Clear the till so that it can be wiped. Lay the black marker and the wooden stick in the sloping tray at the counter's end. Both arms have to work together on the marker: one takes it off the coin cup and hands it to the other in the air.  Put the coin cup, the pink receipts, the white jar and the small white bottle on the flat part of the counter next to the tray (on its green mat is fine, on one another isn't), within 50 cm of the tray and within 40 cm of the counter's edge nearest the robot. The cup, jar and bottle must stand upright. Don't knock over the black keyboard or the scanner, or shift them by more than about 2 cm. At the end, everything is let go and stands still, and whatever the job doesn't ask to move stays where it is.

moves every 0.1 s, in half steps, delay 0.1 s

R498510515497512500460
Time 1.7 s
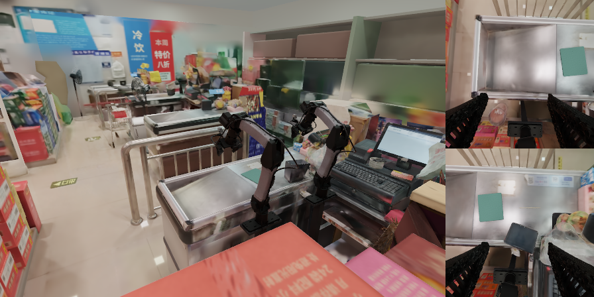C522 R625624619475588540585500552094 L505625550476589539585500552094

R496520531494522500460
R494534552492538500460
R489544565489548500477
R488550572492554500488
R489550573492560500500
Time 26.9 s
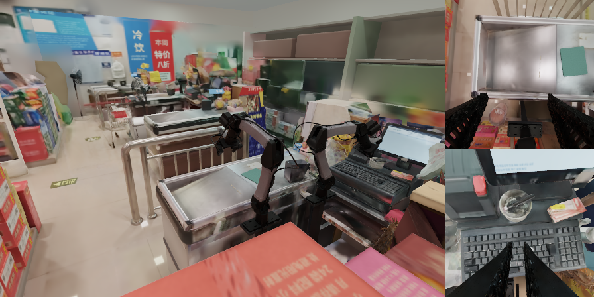C522 R724640572556580523540498408021 L505625550476589539585500552094

R525462509515494481500
R523466516513492482500
R525470521512492483500
R528476521512492483500
R529478519510494485500
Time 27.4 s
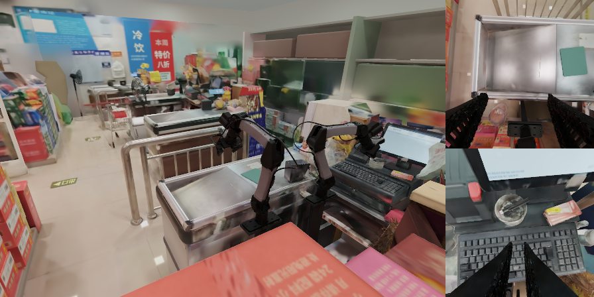C522 R726640571559577524539499408021 L505625550476589539585500552094

R530480521510494485500
R529476519510494485500
R526476519510494488500
R522474518510494488500
R521472519510494488500
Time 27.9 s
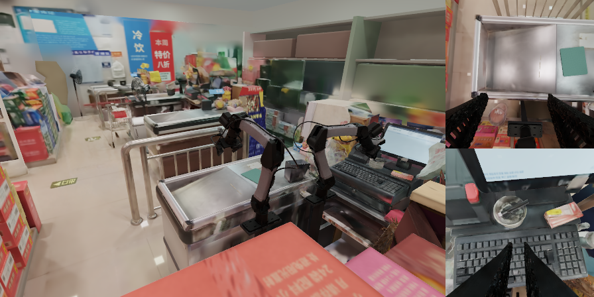C522 R728641571560576524539499408021 L505625550476589539585500552094

R518470519510494488500
R518472519510494488500
R515474516509496489500
R511478512506498492500
R507484507503498494500
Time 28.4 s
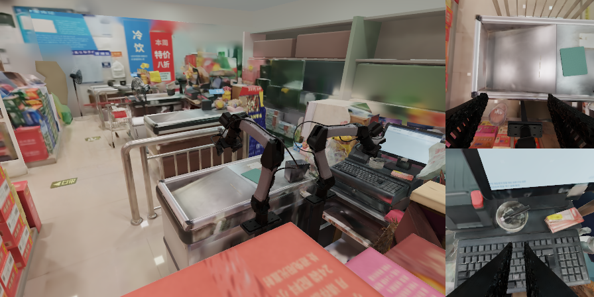C522 R730640573562573528541500409021 L505625550476589539585500552094

R504488502
R503490500
R503492500
R503492500
R501496499
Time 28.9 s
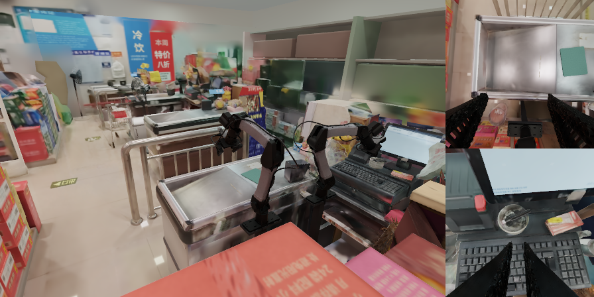C522 R730638574563572529542500409021 L505625550476589539585500552094

hold
hold
hold
R503506497507510507500
R507510499514518515500
R511514500522528521500
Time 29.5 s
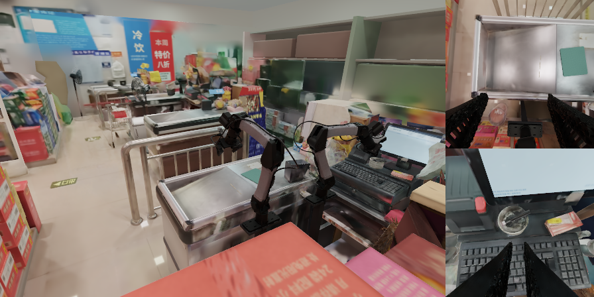C522 R731638574563572529540502408021 L505625550476589539585500552094

R510520502527534526500
R507522502529540531500
R506524500530542532500
R503526500530542535500
R499530499531544536500
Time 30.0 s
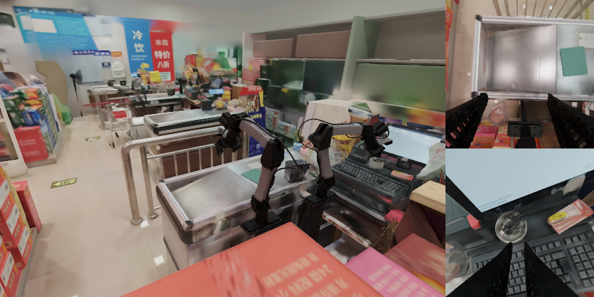C522 R736640574560575529520521404021 L505625550476589539585500552094

R497530503531542539500
R497530506533542538500
R497530508533542538500
R497530508533542538500
R498526510531542536500
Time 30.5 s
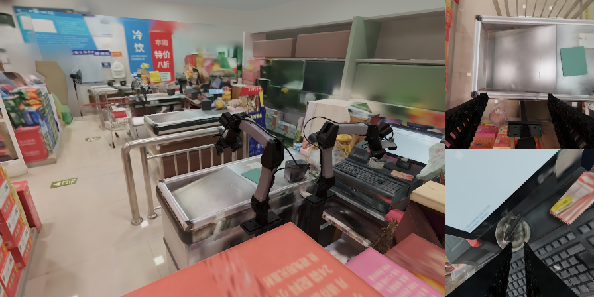C522 R739643576554579529492540409021 L505625550476589539585500552094

R501524513531540536500
R500520511529536534500
R498518513526532531500
R491516508518522525500
R488516508512518522500
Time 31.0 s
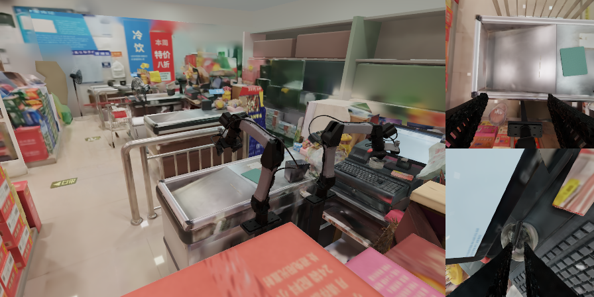C522 R743645578550580532467552421021 L505625550476589539585500552094

R488516505511514520500
R488518505509512519500
R488520505509510519500
R488520505508510517500
R490518504507508516500
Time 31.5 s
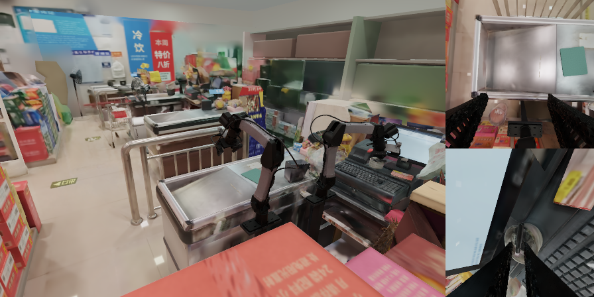C522 R745645579549580533458555428021 L505625550476589539585500552094

R491518505507508516500
R493516507507508516500
R491516505504506513500
R487516504502504511500
R486514502500502511500
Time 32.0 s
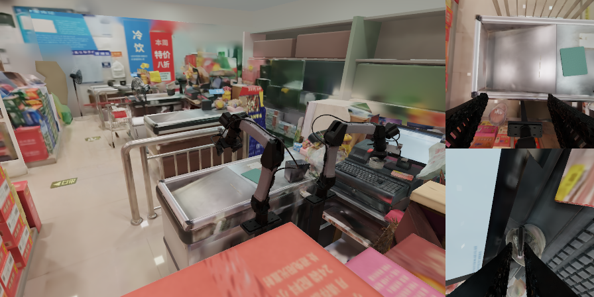C522 R746645580548581534453557432021 L505625550476589539585500552094

R486514502500500511500
R486514502500500511500
R483516502500500511500
R483516502498498510500
R486512502500498508500
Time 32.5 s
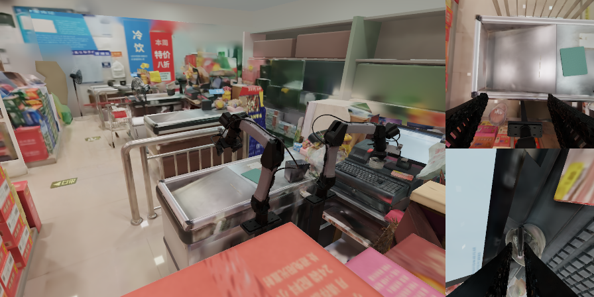C522 R745646580547581534451556433021 L505625550476589539585500552094

R489510502
R494508503
R497504503
hold
hold
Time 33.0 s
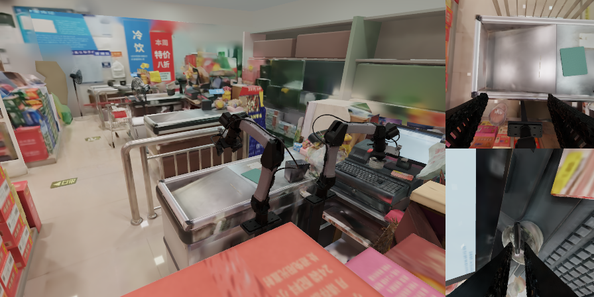C522 R744647580544583534450555433021 L505625550476589539585500552094

R504504502
R507508504501502501500
R510512507
R511514506
R514512506
R515514505
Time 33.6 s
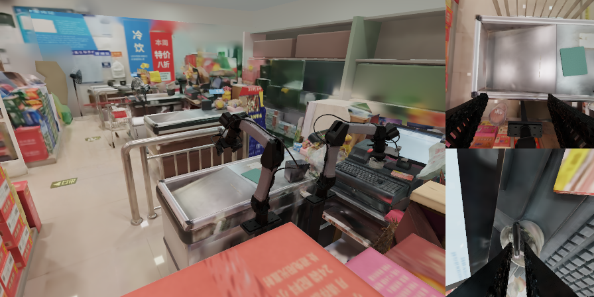C522 R744649581542584534449553433021 L505625550476589539585500552094

R517516506
R520516506500502494500
R517514503500502494500
R517510501500504494500
R514506498500504494500
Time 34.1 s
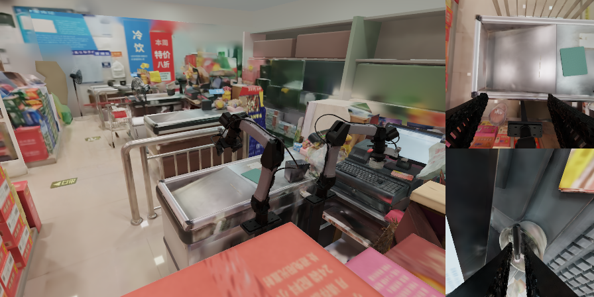C522 R745651582542584535449553433021 L505625550476589539585500552094

R513506499500504494500
R511506498500502494500
R511506498
R509502497
R509498497
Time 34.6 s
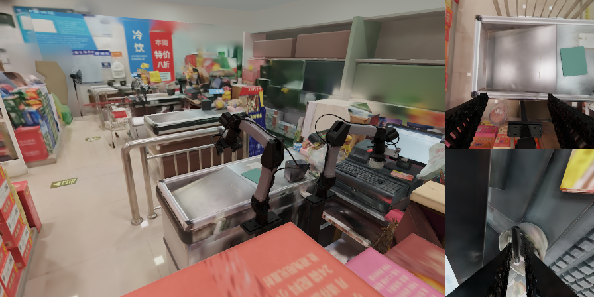C522 R746652582543583535449554433021 L505625550476589539585500552094

R506500497500502497478
R503500497499502499478
R500500497499502499491
R500500497497502500491
R497496497499500501491
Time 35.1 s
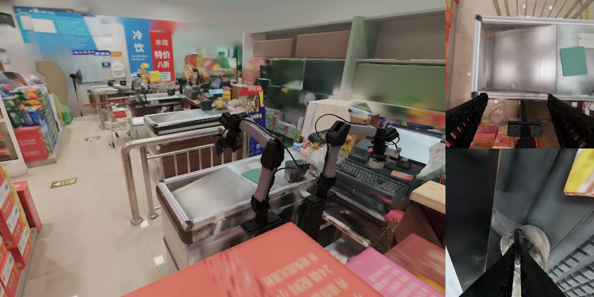C522 R747652583544582535449556434009 L505625550476589539585500552094

R496492496
R496484496
R496478496
R496474496
R497470494
R493474496
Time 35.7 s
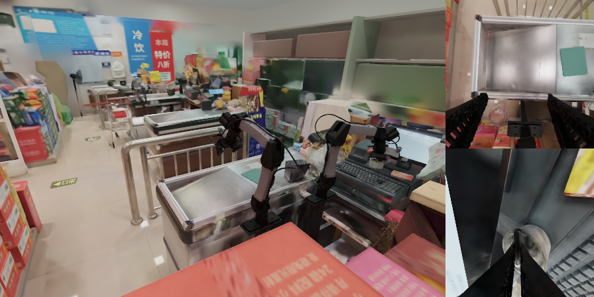C522 R747650583545582535450556434009 L505625550476589539585500552094

R489478494
R480480494498498504491
R476478495
R469474496500496503491
R463468496501494501491
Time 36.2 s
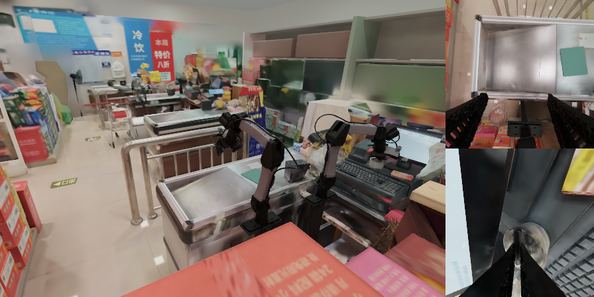C522 R746649583543583535449555434009 L505625550476589539585500552094

R452464495501492501491
R444462495503490500491
R439468496501488501491
R442478499503488503491
R446486501503488506491
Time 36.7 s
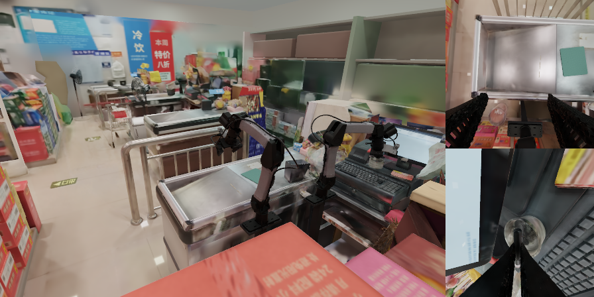C522 R741646582544583536450555433009 L505625550476589539585500552094

R453490500503490506491
R456488500501490504491
R455488501503490503491
R455486501503490503491
R459486500503490503491
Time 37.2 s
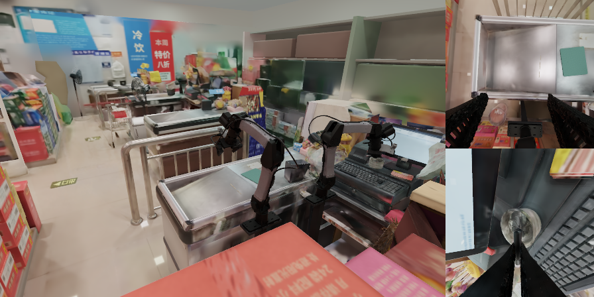C522 R737645582542583537451555432009 L505625550476589539585500552094

R467486500503492503491
R473490500503492503491
R476490501503492503491
R476490501503494503491
R476490501503494503491
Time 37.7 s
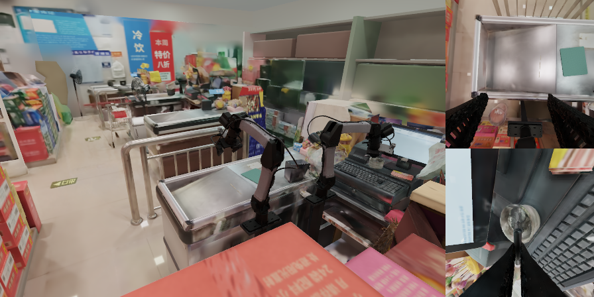C522 R735645582541583538452555432009 L505625550476589539585500552094

R479490501501494501491
R486492499
R494496500
hold
hold
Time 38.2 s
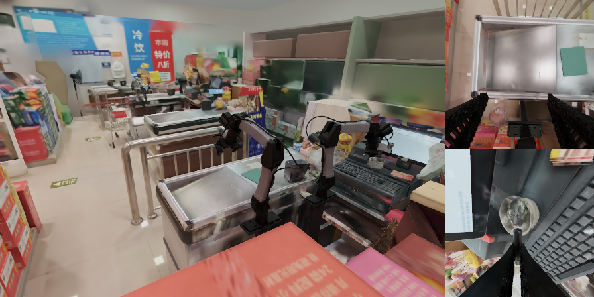C522 R731644583538583540454555430009 L505625550476589539585500552094

R504498499
R504498499
R504498499
R503498500
hold
hold
hold
R503498500
hold
hold
hold
R503498500
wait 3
R473496503503496500491
R443494506504490502491
R420492508506486503491
R399500518508480506491
R393510526508474509491
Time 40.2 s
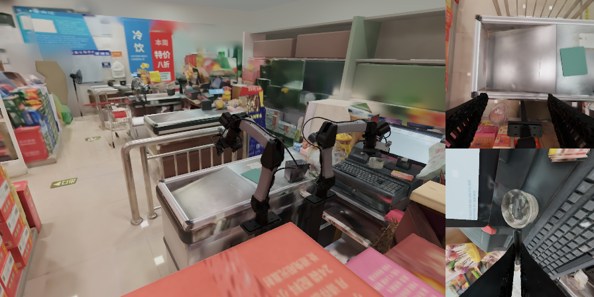C522 R726640582540581542457557430009 L505625550476589539585500552094

R407518529508476512491
R411518542511470509491
R410516551514466506491
R412516555514466506491
R412510561518462505491
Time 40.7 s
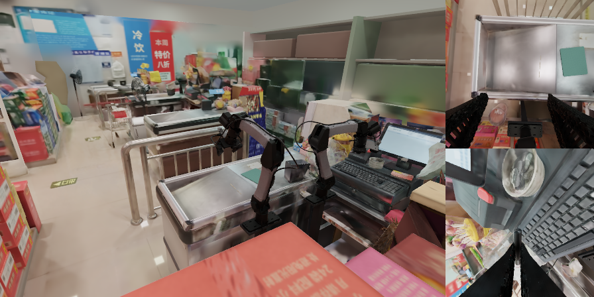C522 R713640587534579551465561429009 L505625550476589539585500552094

R416508565520462504491
R426510558518464502491
R427506562520464501491
R431502564524462497491
R446502556521468497491
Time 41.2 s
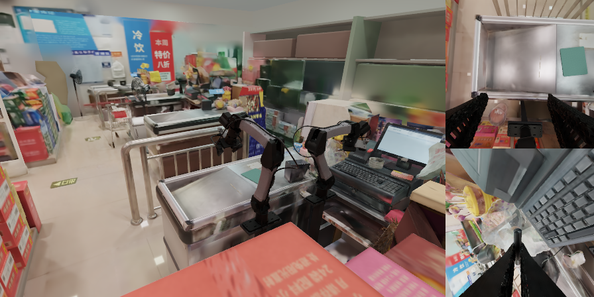C522 R696640599519573566483568429009 L505625550476589539585500552094

R446498556523468495491
R443494562526464495491
R453496552521472497491
R449494553524470497491 L505500509500504497460
R443492556526468495491 L511502515502508496460
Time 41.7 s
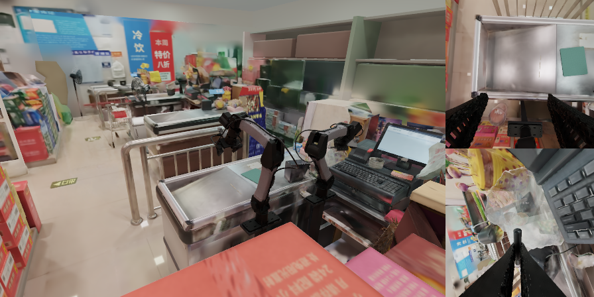C522 R686640608507566575498575434009 L505625550476589539585500552094

R430492563528460495491 L528504536503518489460
R427488562531460495491 L546504558505530482477
R434488556531462495491 L561504577505540476486
R437488550530466494491 L569504580508544473500
R453486538526474495491 L562502557506536478500
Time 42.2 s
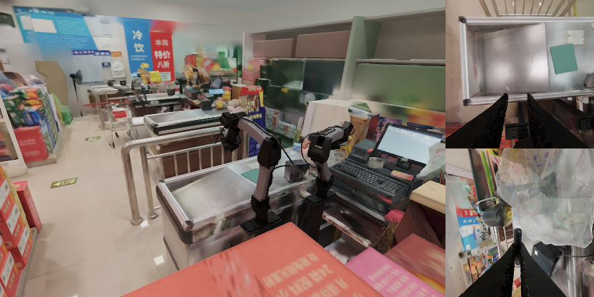C522 R673639618489554583515584447009 L509626559487589543591494541032

R453486535523474495491 L566502553505536476500
R452488534524474497491 L570498558507538475500
R454494529521476497491 L563500553506536478500
R452494528521476497491 L570504555505538476500
R451490527523476495491 L576504555507538475500
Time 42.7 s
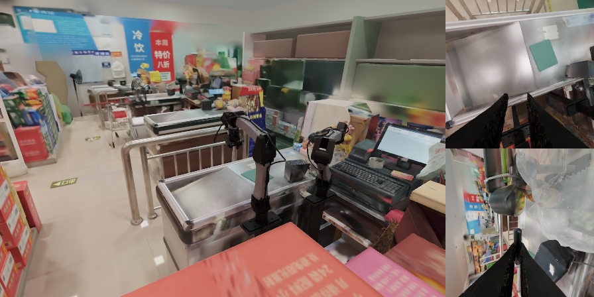C522 R664638624478546586525588459009 L518628570506588547596481522032

R457490524521478497491 L569498551506536478500
R454492521520476498491 L572502551507536475500
R452490522521476497491 L574500554507538475500
R455494520520478498491 L572500548505536476500
R454496518520478498491 L578502548507538475500
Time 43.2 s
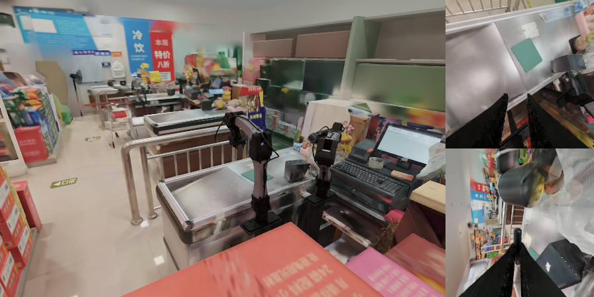C522 R656636628467539586532590471009 L529629582525585546595470502032

R454496515520478498491 L582504547508540473500
R456494514520480498491 L576502541507536475500
R454494513520480498491 L580502545508538473500
R454494513521480497491 L583502548509538472500
R457494510520480498491 L578500542509536475500
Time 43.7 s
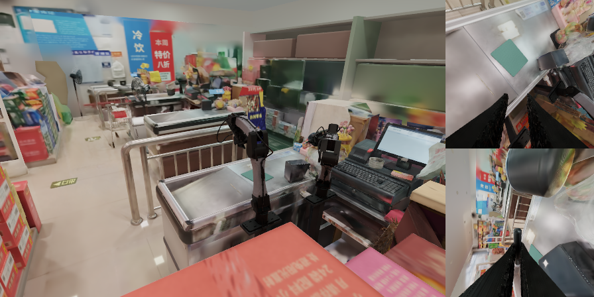C522 R649637631458533584535592482009 L540632591544580542590460483032

R456496508521480497491 L582504544509536475500
R454496507521480497491 L583502545512538472500
R459498506519482496491 L576500541512534475500
R457498504520482498491 L581504543514536474500
R457498504520482498491 L585504544515536472500
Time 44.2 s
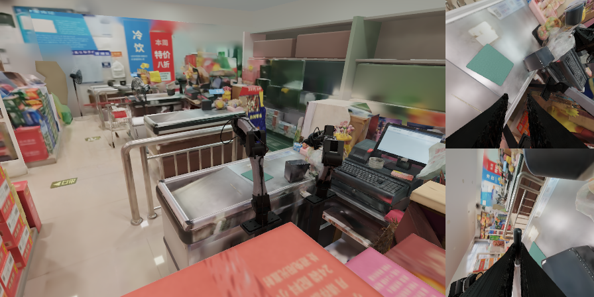C522 R642637632450527582539592493009 L553635600560572534579450465032

R459502503518482499491 L575500539515532475500
R459502500518482499491 L579502541517534474500
R457502501520482498491 L583504540518534472500
R462506500516484499491 L572500534517530474500
R462508497517484498491 L579504533515530472500
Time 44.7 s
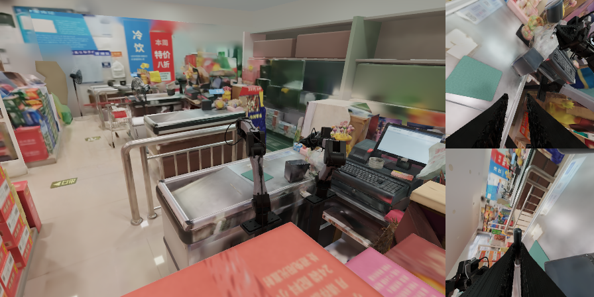C522 R635637632442522579540591504009 L566638607573563526566445449032

R462512497518484499491 L582504535517532471500
R466512496514486501491 L570500531515526475500
R463514493516486499491 L578504528517528474500
R461514490518484499491 L583504527518528472500
R457520489518484499491 L587502531519530471500
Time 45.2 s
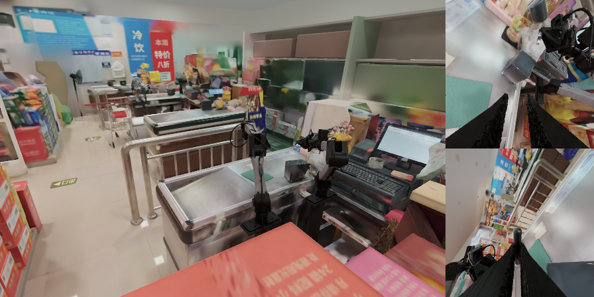C522 R629639632437517575541590514009 L578641613583554517551442437032

R461518487518486499491 L587504529518528472500
R468512489518488499491 L578504523514526474500
R475510491517490501491 L567502514512520475500
R480508494514494501491 L552496512511516479500
R479512489513492502491 L544498506508512482500
